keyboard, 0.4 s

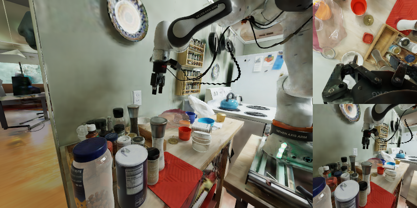R 7 73 611, -8 100 -1, -36 -3 -93, 87. Camera 333, 0 21 98, 100 -2 0

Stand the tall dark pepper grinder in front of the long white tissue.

> a71 f11 s20 q3 l2
